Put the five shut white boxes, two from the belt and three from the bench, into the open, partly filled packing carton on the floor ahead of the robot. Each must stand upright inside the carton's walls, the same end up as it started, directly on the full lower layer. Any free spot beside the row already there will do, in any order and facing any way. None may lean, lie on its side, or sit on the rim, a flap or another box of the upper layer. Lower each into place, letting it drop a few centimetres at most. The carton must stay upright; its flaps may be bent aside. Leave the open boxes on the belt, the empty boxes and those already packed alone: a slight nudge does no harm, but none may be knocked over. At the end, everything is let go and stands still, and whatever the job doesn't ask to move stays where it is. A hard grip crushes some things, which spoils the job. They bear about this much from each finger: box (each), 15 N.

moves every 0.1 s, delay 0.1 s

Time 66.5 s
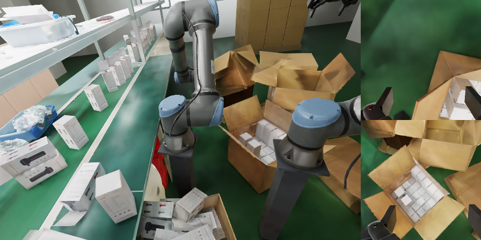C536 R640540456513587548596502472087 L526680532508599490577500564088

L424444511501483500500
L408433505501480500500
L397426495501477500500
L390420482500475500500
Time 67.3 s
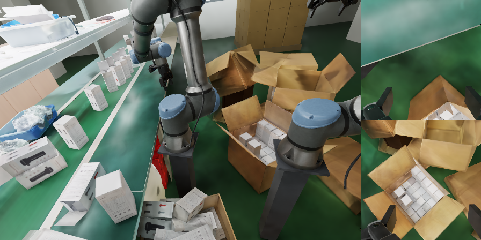C536 R640540456513587548596502472087 L458629521511599496530500595088

L431432413500469500500
L449440410500470500500
L466449411500472500500
L481457417500473501500
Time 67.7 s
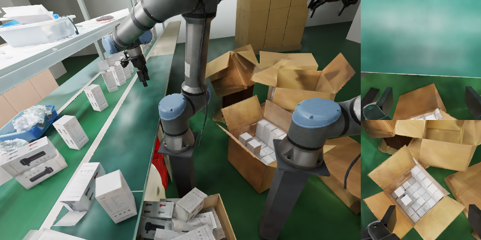C536 R640540456513587548596502472087 L434604489511599500492501600088

L493466425500475501500
L502474436500477501500
L507481448500481500500
L510487460500484500500
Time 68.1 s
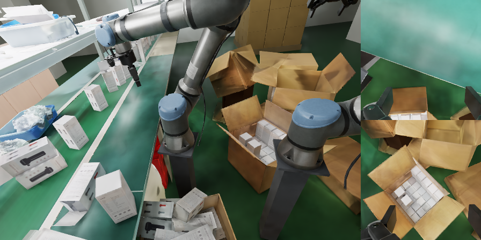C536 R640540456513587548596502472087 L431592463510599504462500592088

L509492472500488500500
L506496484500493500500
L503499494
L501500499
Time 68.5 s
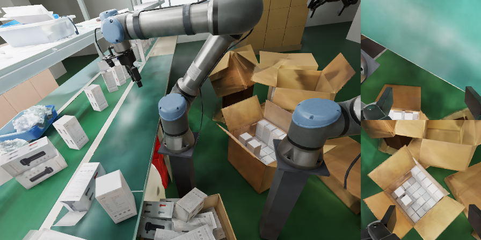C536 R640540456513587548596502472087 L434589453509599505449500586088

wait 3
L498501498500499500500
L492501494500497500500
L483502488500493501500
L473503481500490501500
